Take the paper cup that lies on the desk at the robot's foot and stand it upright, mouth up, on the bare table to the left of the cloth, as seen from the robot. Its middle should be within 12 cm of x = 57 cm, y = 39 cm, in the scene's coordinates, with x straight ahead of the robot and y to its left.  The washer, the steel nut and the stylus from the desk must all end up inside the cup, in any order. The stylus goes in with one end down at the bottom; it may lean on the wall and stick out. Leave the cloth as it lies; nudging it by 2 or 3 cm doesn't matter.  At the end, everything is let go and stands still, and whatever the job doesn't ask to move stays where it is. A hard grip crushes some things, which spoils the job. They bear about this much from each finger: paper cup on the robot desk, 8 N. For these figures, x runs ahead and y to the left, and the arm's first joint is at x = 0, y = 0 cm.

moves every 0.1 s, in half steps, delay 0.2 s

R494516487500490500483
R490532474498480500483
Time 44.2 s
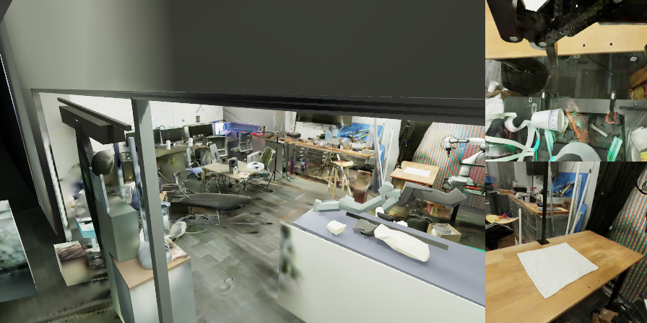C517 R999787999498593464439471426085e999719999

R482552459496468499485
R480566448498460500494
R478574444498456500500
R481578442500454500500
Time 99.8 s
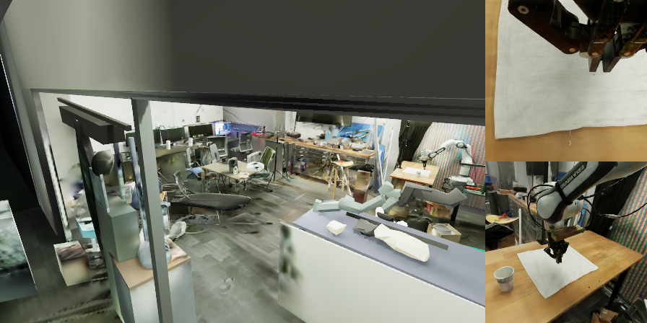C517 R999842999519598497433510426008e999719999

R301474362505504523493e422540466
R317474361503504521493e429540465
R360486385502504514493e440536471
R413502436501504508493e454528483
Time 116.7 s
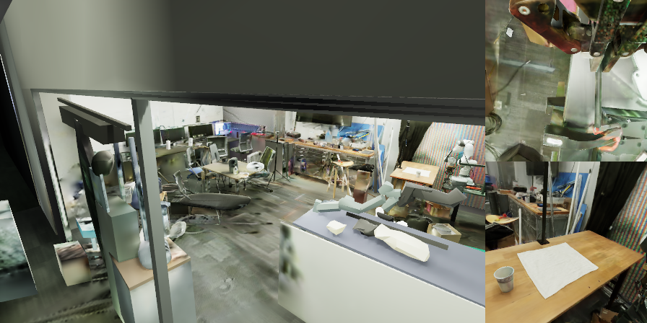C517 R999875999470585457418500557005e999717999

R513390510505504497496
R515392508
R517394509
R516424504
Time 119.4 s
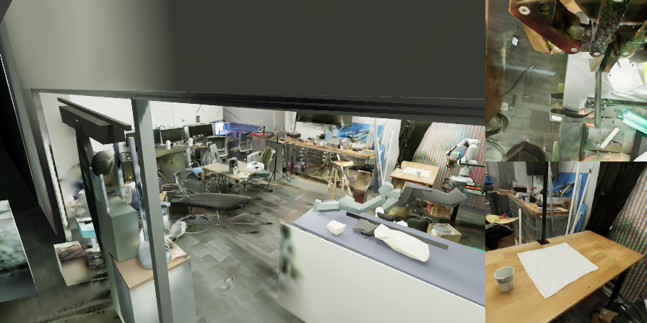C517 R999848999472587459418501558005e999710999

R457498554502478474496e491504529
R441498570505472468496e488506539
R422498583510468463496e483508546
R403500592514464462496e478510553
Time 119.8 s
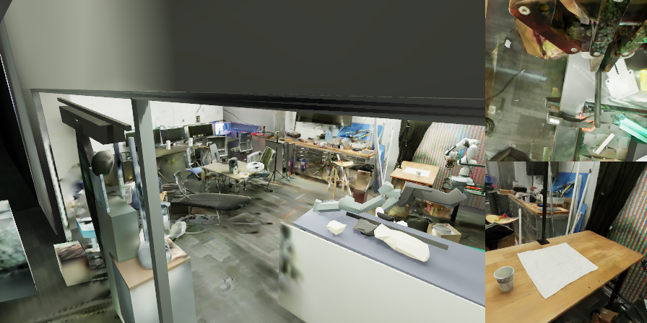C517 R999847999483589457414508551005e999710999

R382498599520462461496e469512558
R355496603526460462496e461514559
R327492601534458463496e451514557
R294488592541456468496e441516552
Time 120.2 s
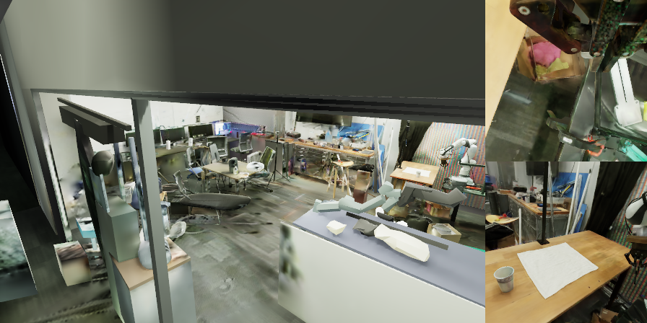C517 R999844999510593465409523535005e999711999

R264482575546456475496e432518544
R235478552551456482496e424520535
R213474525554454490496e415522525
R287486514539468496496e430518520
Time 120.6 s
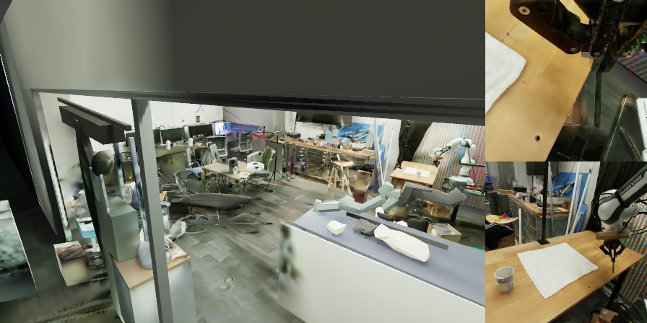C517 R999839999533594492408534521005e999712999

R271484489540466502496e425520511
R254478466543464507496e421522500
R223470435549458514496e415524489
R288484441533470511496e430520493
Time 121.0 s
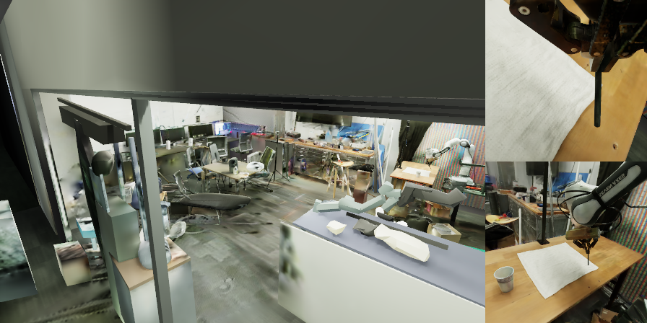C517 R999834999533592521406532510005e999713999

R288484415530470517496e429522485
R287480396531468521496e431522477
R270472363532462527496e428524467
R329486389521472519496e441520473
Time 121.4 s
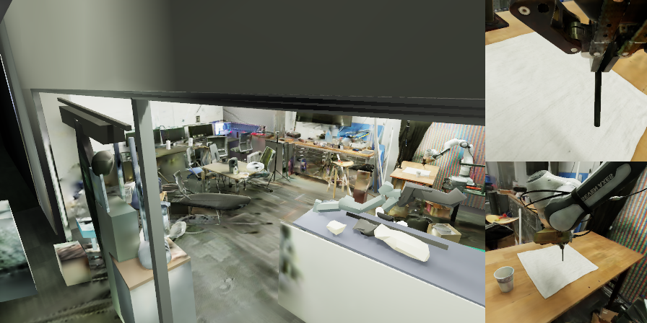C517 R999827999520587545403523499005e999715999

R341488374517474521496e444520469
R351488374517474521496e446522467
R349484361516472525496e449522464
R364488358513474522496e451522464
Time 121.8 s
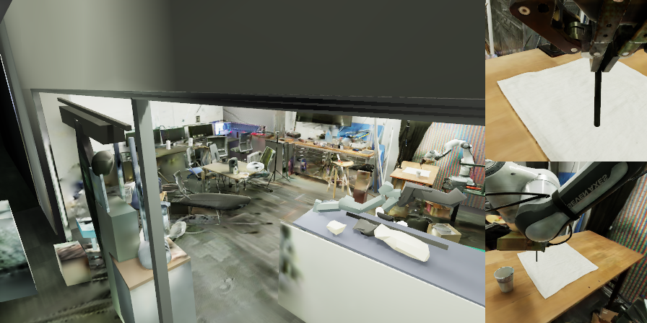C517 R999821999501581559402512486005e999717999

R391496380509478518496e456520469
R423506419506484511496e463518478
R452516458503490505496e470516487
R468520483
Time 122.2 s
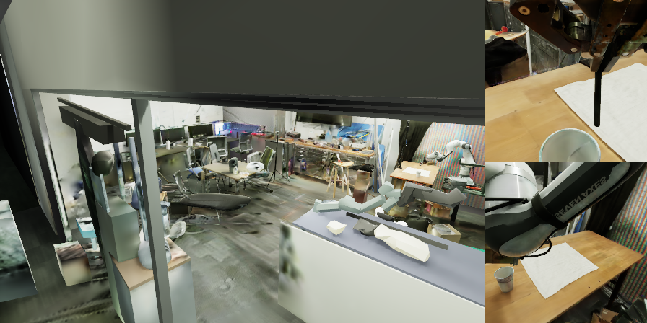C517 R999816999484575564403501475005e999718999

R477522492
R481522493
R481522491
R481522489
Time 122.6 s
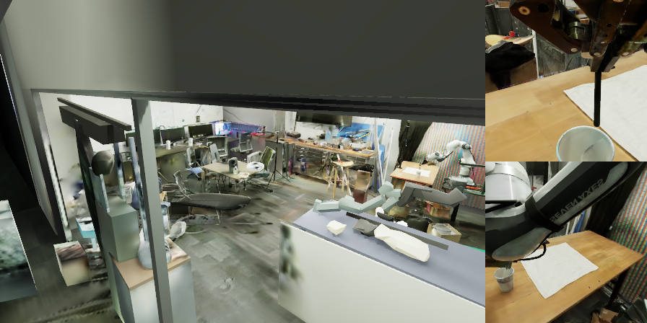C517 R999815999482574564404500473005e999718999

R483520489
R487514492
R492508497
hold
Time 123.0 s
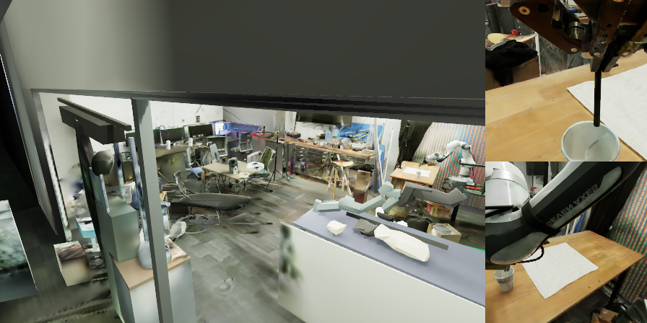C517 R999818999481575564404500472005e999719999

hold
R504496503
R504496501
R504496499
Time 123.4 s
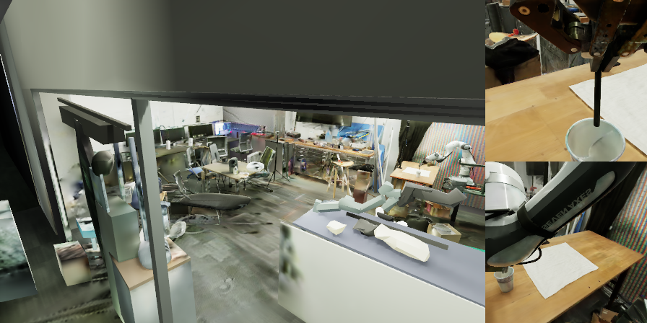C517 R999818999481575564404500472005e999720999

R504498499
R504498499
R504498499
R504498499
R504498499
R504516499
R505534497
R505562497
R504584499
R502596500
R500594502
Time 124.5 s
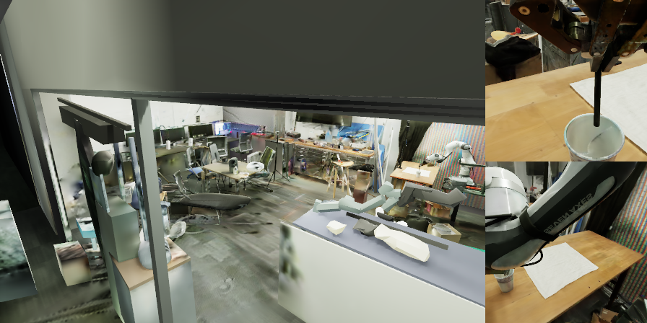C517 R999822999481575564405501470005e999721999

R498578502
R498564502497504504496
R496552501499504504496
R498542502499504504496
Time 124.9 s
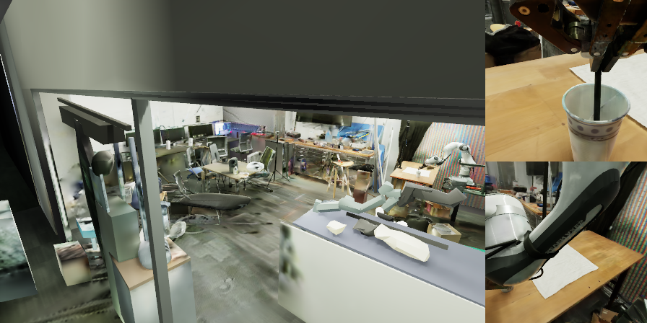C517 R999834999481575564405502469005e999724999

R498538502
R498534502
R498532502
R498532502
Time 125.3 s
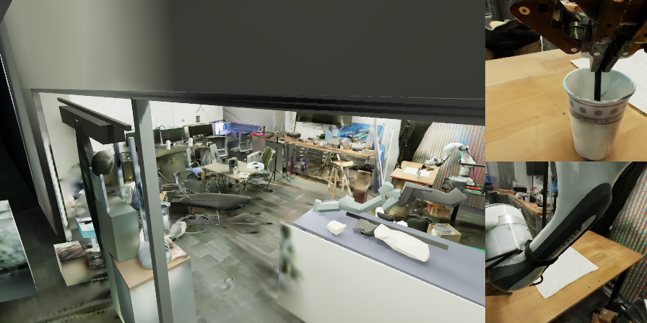C517 R999839999481575563405502469005e999725999

R498532502
R498526502
R498522502
R496516501
